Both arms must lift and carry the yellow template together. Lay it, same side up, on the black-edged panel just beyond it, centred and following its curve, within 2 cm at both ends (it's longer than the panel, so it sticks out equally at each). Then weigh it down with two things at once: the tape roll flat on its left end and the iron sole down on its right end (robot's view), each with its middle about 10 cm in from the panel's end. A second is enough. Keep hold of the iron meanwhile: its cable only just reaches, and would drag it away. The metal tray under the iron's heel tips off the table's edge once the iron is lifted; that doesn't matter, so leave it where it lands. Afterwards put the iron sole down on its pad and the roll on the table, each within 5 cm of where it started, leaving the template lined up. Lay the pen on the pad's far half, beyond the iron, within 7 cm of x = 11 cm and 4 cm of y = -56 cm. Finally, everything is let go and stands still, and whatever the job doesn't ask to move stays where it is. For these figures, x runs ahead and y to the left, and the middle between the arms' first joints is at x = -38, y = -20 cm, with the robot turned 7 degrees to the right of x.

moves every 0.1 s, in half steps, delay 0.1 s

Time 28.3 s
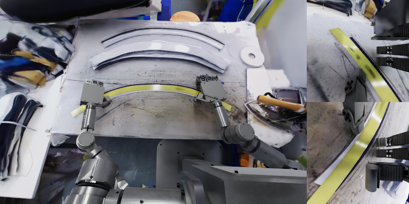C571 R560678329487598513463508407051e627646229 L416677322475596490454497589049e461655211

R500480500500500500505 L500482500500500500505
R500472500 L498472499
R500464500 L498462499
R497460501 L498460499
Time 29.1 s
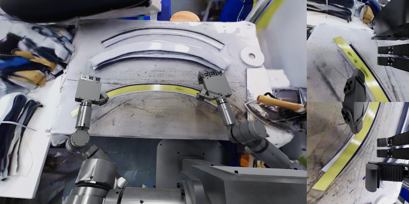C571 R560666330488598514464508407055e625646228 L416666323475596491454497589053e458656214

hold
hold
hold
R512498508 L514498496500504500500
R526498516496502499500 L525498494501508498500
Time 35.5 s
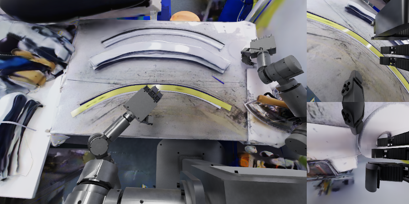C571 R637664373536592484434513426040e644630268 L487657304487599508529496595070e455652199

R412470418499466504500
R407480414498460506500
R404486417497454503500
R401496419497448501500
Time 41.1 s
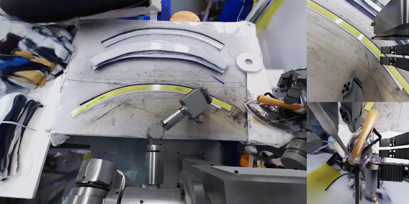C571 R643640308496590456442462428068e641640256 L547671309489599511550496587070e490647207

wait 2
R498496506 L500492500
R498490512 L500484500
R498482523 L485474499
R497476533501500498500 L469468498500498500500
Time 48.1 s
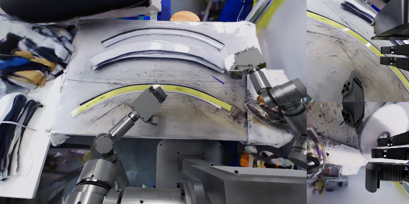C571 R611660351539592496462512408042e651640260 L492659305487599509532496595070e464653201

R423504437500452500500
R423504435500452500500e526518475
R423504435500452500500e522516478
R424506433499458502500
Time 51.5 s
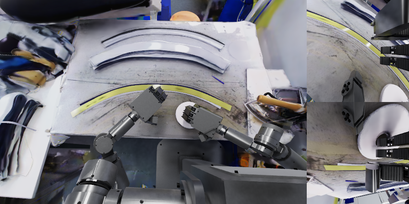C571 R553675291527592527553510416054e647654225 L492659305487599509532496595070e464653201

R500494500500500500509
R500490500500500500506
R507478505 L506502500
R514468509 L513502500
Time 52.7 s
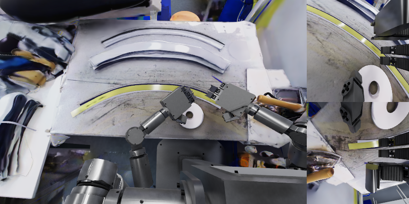C571 R582649306535594501522493403068e635647235 L531664307488599510546496589070e486648204

R596436546478546496505 L590520508499508497500
R597436545478546496500 L568526507500506500500
R593452531481544500500e499448589 L537528504
R590470517484540503500e532466579 L515524501
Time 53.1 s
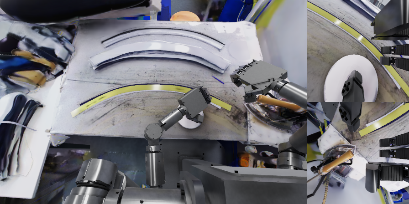C571 R601637315532592477490479403071e625638247 L546669308489599511550497587070e493646206

R597490502489536502500 L504516501
R589506487491534507500 L502508501
R586516477492532510496e547518510
R588522472494532511500e557524507
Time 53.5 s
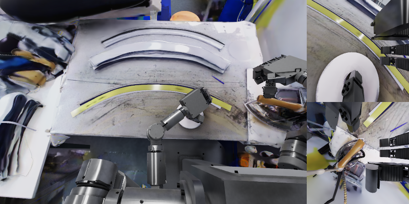C571 R622636315515591461461469413071e632636256 L547672309489599510550497587071e493645206

R584522472495530509500
R581522474495532509500
R565518478495524507500
R549514481496516505500
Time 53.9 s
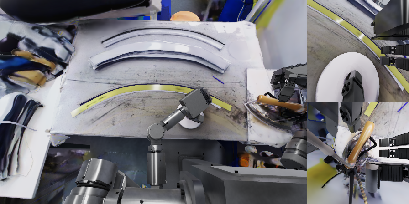C571 R638639311500591458446465424068e639639256 L547672309489599510550497587071e493645206

R527510488497508503500
R511508493
R504506495
R501504496
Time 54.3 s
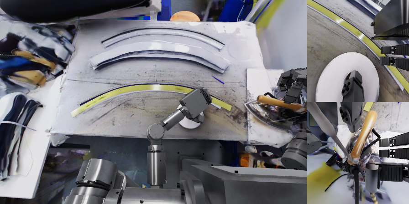C571 R643640309495590457441462428068e641640256 L547672309489599510550497587071e493645206

R499502496
R499504496
R499504497
R499504496
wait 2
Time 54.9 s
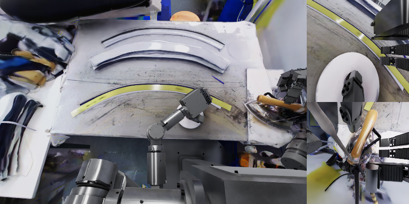C571 R643640309496590456442462428068e641640255 L547672309489599510550497587071e493645206

hold
hold
R501504498 L500502500
R501510496 L503504499
R503518491500496500500 L504510499
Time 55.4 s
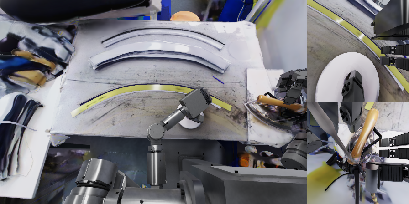C571 R643641308496590456442462428068e644641255 L547672309489599511550496587071e493645206

R505526485 L504516499
R508530484499494497500e618512508 L503518499
R514530484499494496500e612502501 L502518501
R507526486 L500516500
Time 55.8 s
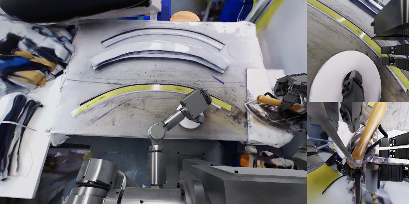C571 R644647305495589456444461427068e662644255 L548675309489599511550496587071e493646206

R511524487e571492497 L500514500
R506522489e558490497 L500508500498500499495
R507522487e552488497 L500506500500500500495
R504518489 L500506500500500500485
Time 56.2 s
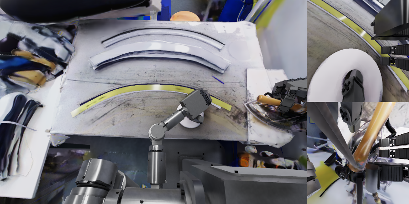C571 R645653302496589455444461427068e680641256 L548676309490599511550495587067e492646207

R507516492e535490497 L500506500500500500487
R504510495498498499494e520496497 L498504499500500500492
R502508494498498499494 L498504499500500500487
R499504497500500500487 L500504500500500500495
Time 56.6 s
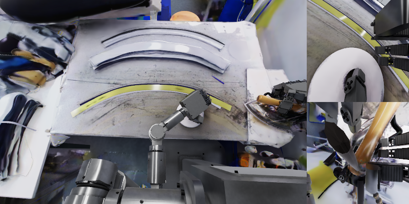C571 R645655301497590456445462426060e687639256 L549677309491599511550495587042e492646207

R500502500500500500487
R501500498500500500491 L498500499
R501500498500500500487 L498494499
R500500500500500500487 L500484500
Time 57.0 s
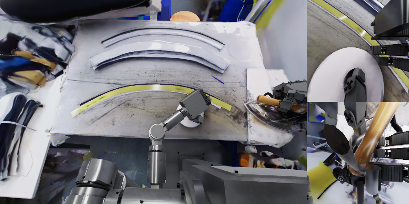C571 R645655301497590456445462426032e687639256 L548677309491599511550495587038e492646207

R500500500500500500487 L500474500
R501500498500500500486 L500468500
R500500500500500500486 L500466500
R500500500500500500478 L500476500
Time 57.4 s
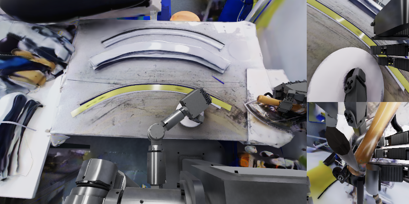C571 R645655301497590456445462426030e688638256 L548672309489599510550496587038e493646207

R500500500500500500478 L500484500
R500500500500500500479 L500492500
hold
R500496500
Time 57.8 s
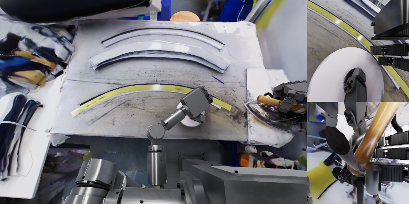C571 R645655301497590456445462426030e688638256 L548670309489599511550496587038e494645207

R497492501
R495488502
R495482502499500502490
R492478504497500503490e468502512
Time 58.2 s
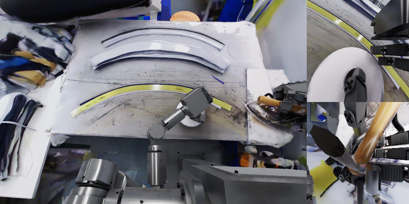C571 R645654300498589454445460427029e686637258 L548670309489599511550496587038e494645207

R492476504497500503490e459504513
R490480503496502505490
R490484503496502505490
R495490502
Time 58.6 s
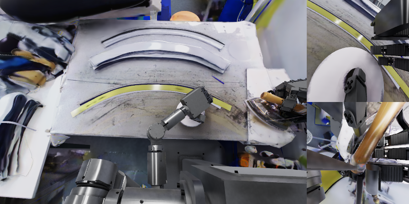C571 R644650300496587451445457428029e681637261 L548670309489599511550496587038e494645207

R497494503e473514493
Re474514491
hold
hold
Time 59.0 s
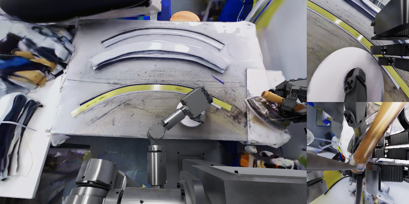C571 R643649301495587450445456429029e677638261 L548670309489599511550496587038e494645207

hold
hold
hold
hold
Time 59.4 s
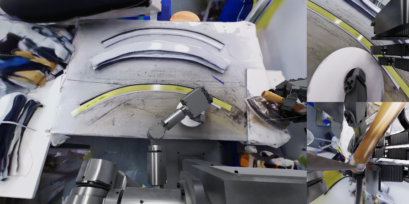C571 R643649301495587451445456429029e676638261 L548670309489599511550496587038e494645207

hold
R493500502 L489500502
R488500504 L477500505500496500500
R474500508 L456498510499492502500
R462502512e449508501 L438496514500488500500
R450500514e439510500 L417496518500486500500
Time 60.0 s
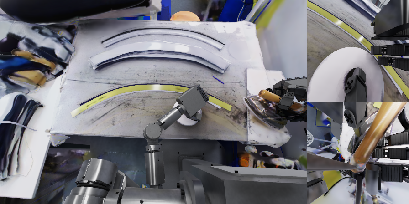C571 R639649302495587451445456429029e673638262 L541669311489599510546496589038e492646207

R443500516 L409496519500484500500
R441500517 L404496521501482503500
R441500517501500503490 L404494521500482500500
R443502516e448500499 L405494522500484500500
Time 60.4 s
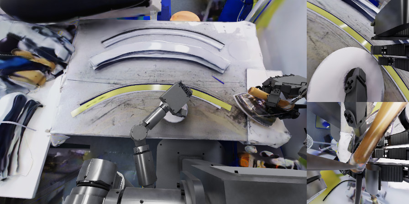C571 R626649306494587451445456429028e660638263 L519667316488599508533496594038e486649207

R441502517e442498497 L404494521500484500500
R439500517 L402494521502482501500e479512512
R441500517 L402494521502482501500e480510514
R441500517501502503490 L404494519500482500500
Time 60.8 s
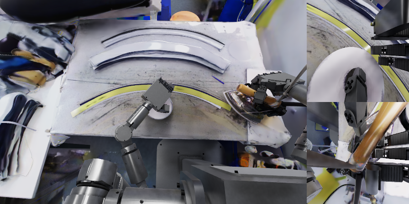C571 R616650309494587451445456429028e651637263 L500667319487599507522496598038e481651209

R442500515 L406494520499484502500
R441500517e444490491 L404494521500482500500
R441500517e445490489 L402496521502482501500
R440500515 L401500516502482501500
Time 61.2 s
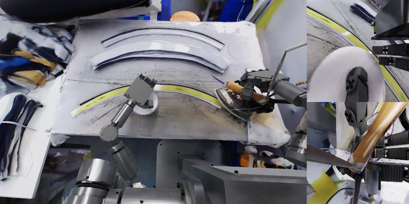C571 R602650314493587452445456429028e640635263 L477666324486599505507496600037e474654213

R442500515 L404502513500482500500
R439500517 L403506510500480500500
R439500517 L401508510500478500500
R439500517 L400510507500478500500
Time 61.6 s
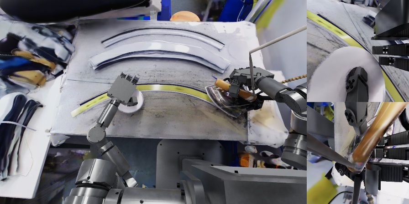C571 R591651317494587452445457429028e632631263 L459667326485599503495496600037e469655215

R439498517501502503490 L400510507500480500500
R439498517e474466514 L402510508500480500500e483504519
R442500515e478462520 L404510509499480502500e483502519
R450504514 L404510507500478500500
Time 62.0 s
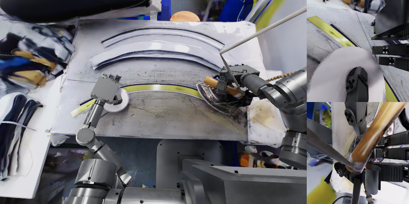C571 R579651321492588452444457429028e626625264 L438669327485599500479497598037e464656218

R456506512 L402510506500478500500
R470512506 L409510506500480500500
R482518502e508490513 L414510508502482501500
R494522500e517496517 L434514507502486501500e465498498
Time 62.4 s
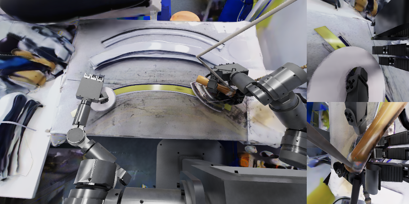C571 R572653323493588453444457429028e622621265 L417672328485599498464497593037e459656222

R500522500 L450518504500490500500e465496490
R501520498 L472522501
R499516497 L489520500
R499514497 L497516501
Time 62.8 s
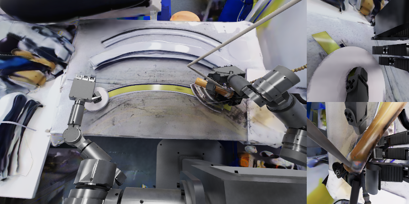C571 R572657323493588453444457429028e625621267 L408676329485599497459496591037e454656222

R499512497e512500508 L500510500
R500508500e513496511 L500506500500498500511e490498486
R500504500 L500502500500498500511e485498482
R497502497 L500500500500500500512
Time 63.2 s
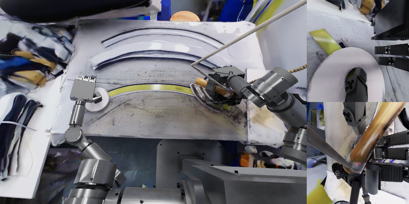C571 R572658324493588454444458428028e626621268 L408677330485599498458495590045e453656221

R497502497 L500498500500500500514
L500496500500500500514
L500496500500500500511
L500494500500500500507
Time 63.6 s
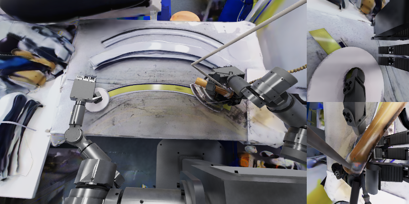C571 R572658324493588454444458428028e626621268 L408676330486599498458496591059e452655220

L500490500e485498488
L500488500500500500507e481496487
L500488500500500500506
L500490500
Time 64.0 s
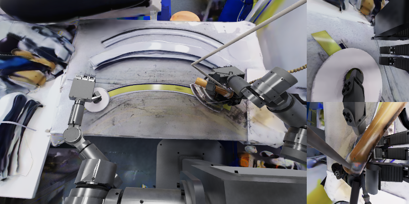C571 R572659323493588454444458428028e626621268 L408674330486599498458496591066e450655219

L498492499
hold
hold
hold
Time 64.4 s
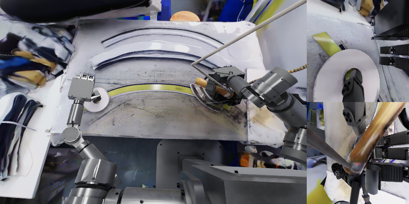C571 R572659323493588454444458428027e626621268 L408673330486599498458496590067e450655219

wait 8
L500502500
L500504500
L497508501
L497512503
L497514503
L497516503
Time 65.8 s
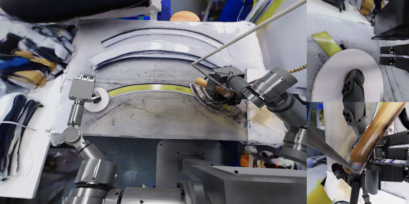C571 R572659323493588454444458428027e626621268 L407675330485599497458496591067e450655219

L497512503e492498497
L497510503e491498497
L499506502500500500492
L500504500500500500492
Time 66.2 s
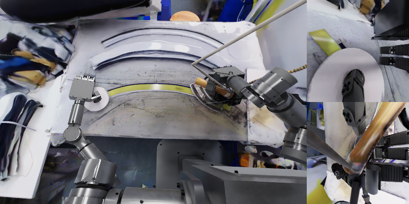C571 R572659323493588454445458428027e626621268 L407676331486599499458495591066e449655219

L498504499499500502485
L500504500500500500490
L500504500500500500491
L499502502500500500488
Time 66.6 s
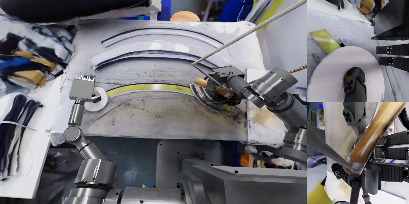C571 R572659323493588454445458428027e626621268 L406677331485599499458495591045e449655219

R496498499 L500504500
R496494499497502503490
R496488499 L500496500
R494482498497500503490 L500492500
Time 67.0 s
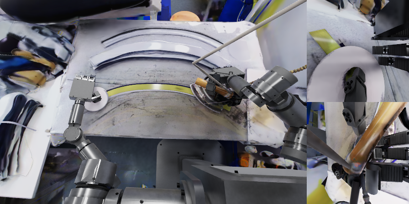C571 R572659323492587452444456429027e626621268 L406677331485599499458495591043e449655219

R492474499494500504490 L498482499
R492470499494502504490 L500472500
R494472500495502502490 L498468499
R494476500495500502490 L498468499
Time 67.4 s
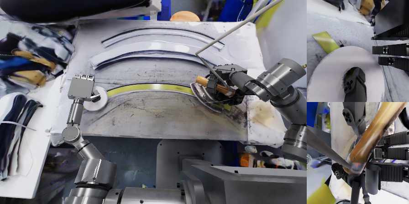C571 R571653323490585449445452432027e624617269 L407673331486599498458496590043e447654219

R494482500 L500478500
R494488500e502486511 L499486502
R496496499e505490510 L500494500e487496493
Le490496492
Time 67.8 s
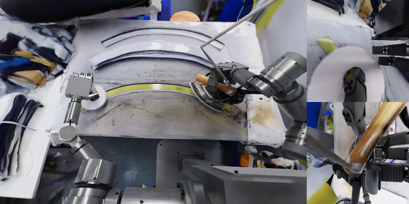C571 R570650323490584447445451432027e624614271 L406669331485599498458496590043e445654218

hold
hold
hold
R505498498 L513500500500504500500
R512498496 L524498498
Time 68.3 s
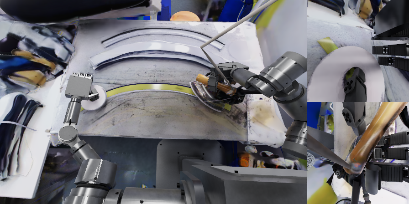C571 R571650323490584448445451432027e624615271 L407669330485599498458496591043e445654217

R524500492 L546496495500510500500
R536500487 L566496493500514500500
R546500482502498501490 L586496492500518500500
R553500483 L596494491500520500500
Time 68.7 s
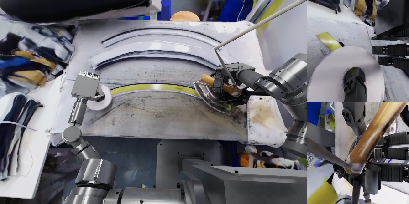C571 R577650321489585448446451432027e629618271 L418668330484599499466495594043e446654215

R555502481e529542485 L599494490500520500500
R557502482501498498490e524542479 L601494491500522500500
R555502481 L601494491500522500500
R555500481502498501490 L601494491500520500500
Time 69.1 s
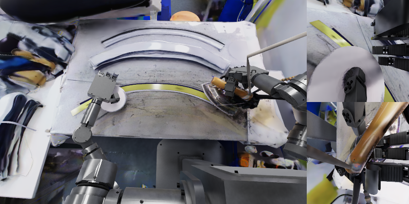C571 R590650316491585448447452430027e637627269 L442666328485599503484495599043e451654211

R555500481 L599494490500520500500
R557500482503498499490e525534477 L601492491500522500500
R557500482e520536473 L601494491498522499500e534502506
R553502481 L599496490500520500500e539502505
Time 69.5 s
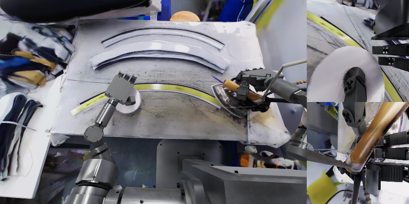C571 R602649312492586449448453429026e645633267 L464666325485599504500496600043e456654209

R555502481502498501490 L600498486500520500500
R557500482 L600502482500518500500
R560500481503498499490e526524480 L600506480500518500500
R557500482e523524476 L601510478498518499500
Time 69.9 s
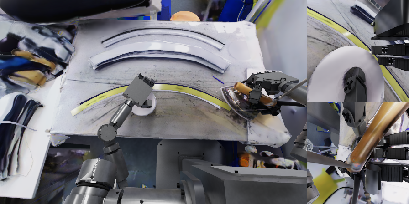C571 R614649308493587451449455427027e652637264 L486666322486599506514496599041e463654208

R555500481502500501490 L599510478500518500500
R555500481 L599510478501518498500
R557502482501498498490 L597510477499518497500e548490491
R557500482503496499490 L597510477500518500500e549490494
